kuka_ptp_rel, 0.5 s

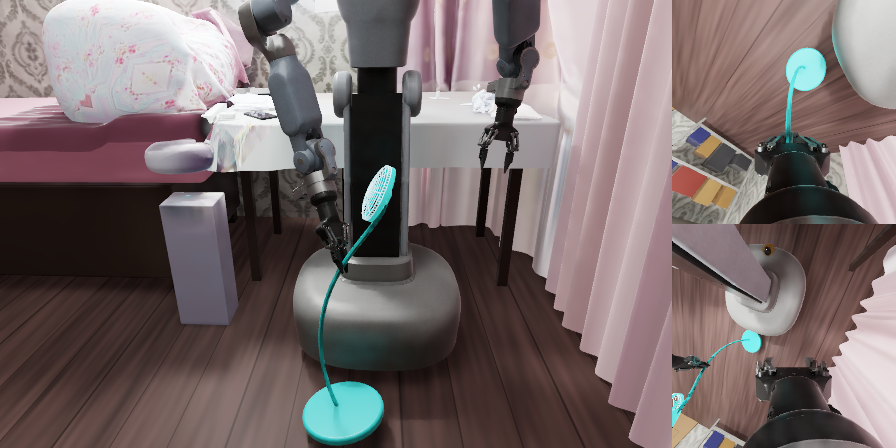R joints -156 76 54 120 -7 -29 -37, -239 -328 -57, -23 16 -96, 28 -94 -22, 71. L joints 127 -82 -7 -62 -76 15 -18, -544 75 -214, -55 -29 -79, 71 -65 -25, 13. Camera -1553 -3 353, 91 8 -40, 8 -100 -3

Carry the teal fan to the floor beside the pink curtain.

R: GRIP(70.1)
L: PTP_REL {A1 -5.07, A2 -2.46, A3 5.07, A4 7.50, A5 -4.15, A6 -6.17, A7 1.24}
L: GRIP(0.0)
